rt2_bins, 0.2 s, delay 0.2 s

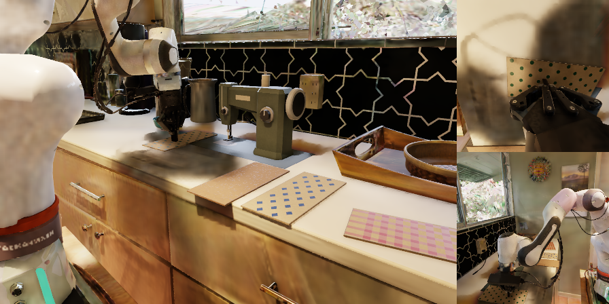R 518 343 17, 5 -2 -100, 96 26 5, 0. Camera -74 -563 293, 65 70 -29, 73 -68 0

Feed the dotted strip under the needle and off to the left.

0 132 137 136 127 124 128 255
